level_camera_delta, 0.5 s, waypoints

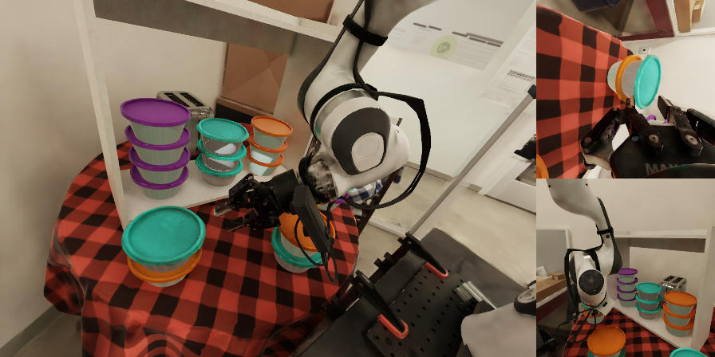R -7 330 319, -78 61 -11, -60 -79 -9, 44. Camera 494, 13 56 82, 97 -24 0

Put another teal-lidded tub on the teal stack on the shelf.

R473536496500500500501
